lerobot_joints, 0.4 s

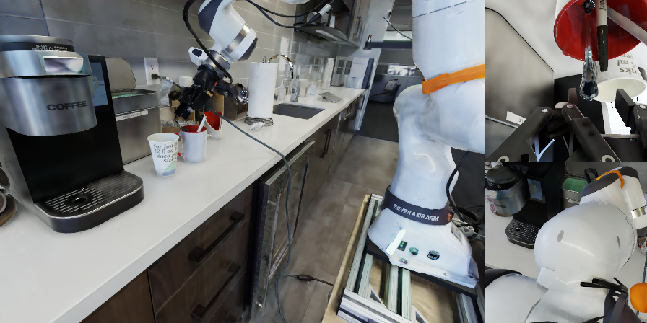R joints 34 19 -39 -108 61 118 -109, 655 116 166, 19 62 -76, -95 30 2, 44. Camera 80 629 342, 50 -77 -41, -82 -56 6
{"j1.pos": 33.7, "j2.pos": 19.2, "j3.pos": -39.2, "j4.pos": -107.8, "j5.pos": 61.2, "j6.pos": 117.6, "j7.pos": -109.4, "grip.pos": 50}

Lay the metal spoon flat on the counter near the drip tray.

{"j1.pos": 34.2, "j2.pos": 20.9, "j3.pos": -38.4, "j4.pos": -107.8, "j5.pos": 63.1, "j6.pos": 120.3, "j7.pos": -110.2, "grip.pos": 50}
